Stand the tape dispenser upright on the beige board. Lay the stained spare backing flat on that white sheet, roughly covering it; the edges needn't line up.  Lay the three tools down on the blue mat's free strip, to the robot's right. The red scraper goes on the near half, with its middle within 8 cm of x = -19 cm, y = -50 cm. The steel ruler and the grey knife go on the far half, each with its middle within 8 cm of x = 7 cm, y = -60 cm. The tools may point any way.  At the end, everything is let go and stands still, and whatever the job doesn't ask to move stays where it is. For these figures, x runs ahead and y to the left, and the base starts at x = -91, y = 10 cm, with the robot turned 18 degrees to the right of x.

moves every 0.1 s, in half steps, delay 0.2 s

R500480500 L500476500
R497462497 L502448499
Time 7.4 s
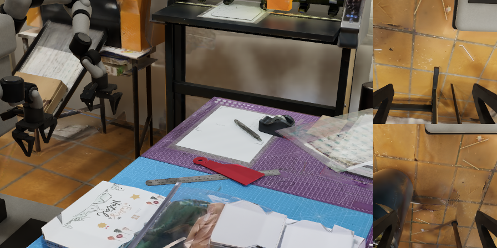C526 R391714646497600502539500592090e316648612 L430722733502600503407501536089e399633801

R498432494 L499414498
R498414490e497418508 L504392498
R499408487e496414510 L504382500e455418501
R501406487 L501386502e450420499
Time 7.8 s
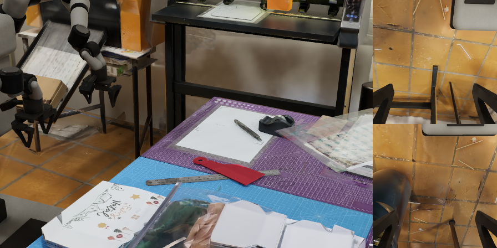C526 R391704648497600504539497592090e316642612 L429712733501600503407500536089e396628802

R500426485 L507404501
R497448488 L509426501
R495476489 L503462503
R497494488e498484505 L499484503
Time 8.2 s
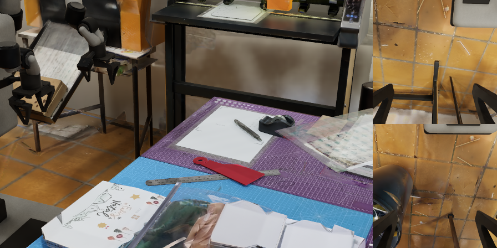C526 R392687648498600503538498593090e315630614 L429692732502600503407501536089e389616802

R496502491 L498494501
R501498491 L498494501
R501498493 L498494501
R500500494 L497494499
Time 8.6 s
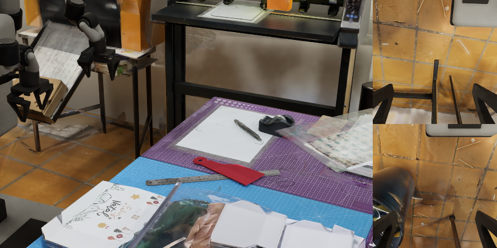C526 R391686647497600502538499592090e315628615 L430690733502600503407501535089e388614803

R498502496
hold
R499486498e500486500 L500484500e500486500
R499474498e500472500 L500472500e500472500
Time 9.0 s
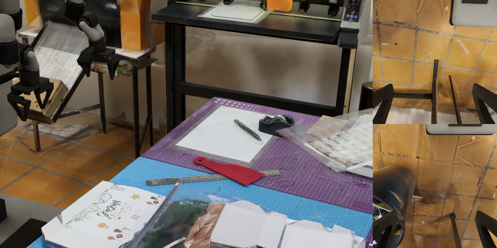C526 R391685646497600501539500592090e315627615 L430689733502600503407501536089e388614803

R503460497e499462498 L505464502e504462500
R500454500e501454497 L503460503e506454500
R502454499e500454496 L503460501e509452501
R501456502e502454495 L500460500e511450500
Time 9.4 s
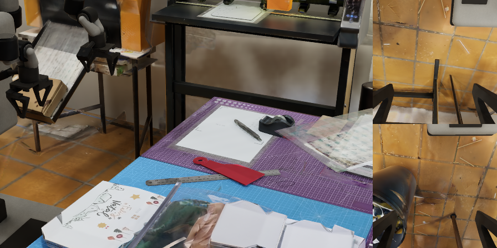C526 R391682646497600501539500592090e314624615 L430684732503600502407502536089e387610803

R499456503e500454496 L503458501e509452501
R497454503e499452498 L502456499e506452500
R501454502e500454496 L504456498e507454501
R501456502e500454496 L503458501e509452501
